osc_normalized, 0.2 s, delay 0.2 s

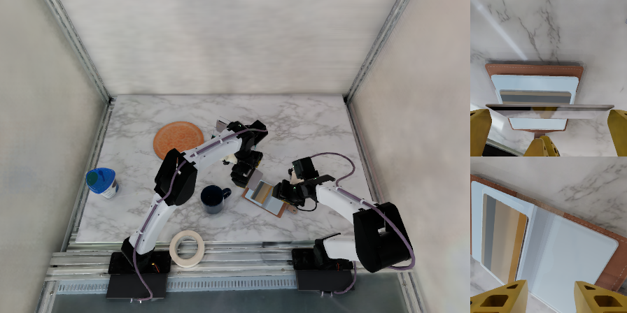R 221 -180 38, 21 41 -89, -22 -87 -45, 33. L 297 -72 70, -13 -23 -97, 87 -50 0, 84. Camera -160 16 970, 51 -3 -86, -2 -100 2

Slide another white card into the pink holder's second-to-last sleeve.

[-0.002, 0.002, 0.002, 0.005, 0.004, -0.010, 0.31, 0.000, 0.000, 0.000, 0.000, 0.000, 0.000, -0.69]
